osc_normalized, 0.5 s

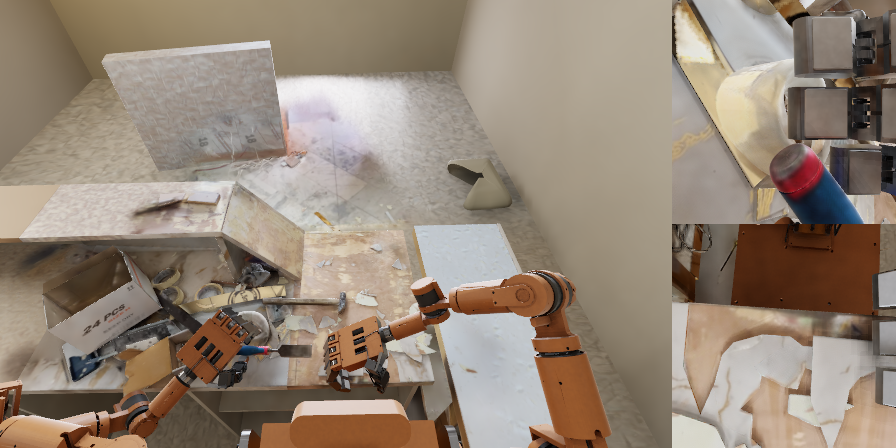R 265 -73 73, -23 -55 -80, -65 -52 55, 81, tips -130 -41 141, -185 -135 130, -162 -164 124, -135 -188 111. L 354 309 105, 20 4 -98, 97 13 20, 13, tips -136 64 125, -132 103 116, -85 106 114, -60 128 102. Camera -61 13 1129, 67 0 -74, -1 -100 -2

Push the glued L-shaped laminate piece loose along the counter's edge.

[-0.050, 0.002, 0.042, 0.001, 0.034, -0.002, -0.40, 0.000, 0.000, 0.000, 0.000, 0.000, 0.000, 0.000, 0.000, 0.000, 0.000, 0.000, 0.000, 0.000, 0.000, 0.000, 0.000, 0.000, 0.000, 0.80, 0.000, 0.000, 0.000, 0.000, 0.000, 0.000, 0.000, 0.000, 0.000, 0.000, 0.000, 0.000]
